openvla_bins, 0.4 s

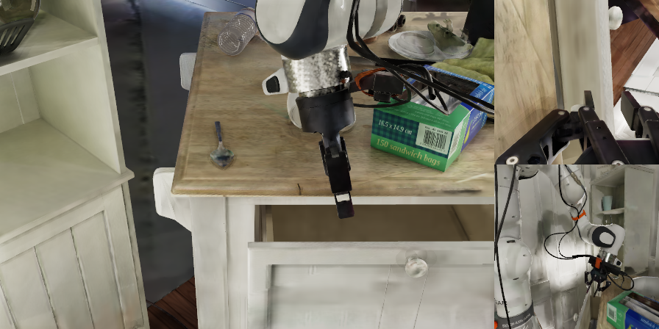R 137 58 795, 22 95 20, -9 23 -97, 34. Camera 485, 0 -83 -55

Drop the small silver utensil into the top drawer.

126 119 125 132 140 136 99
